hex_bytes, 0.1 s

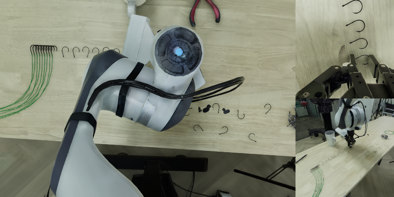R 40 736 6, 1 100 0, 26 0 97, 28. Camera 751, -2 99 -15, 100 2 0

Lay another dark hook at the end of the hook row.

800800800805812800636
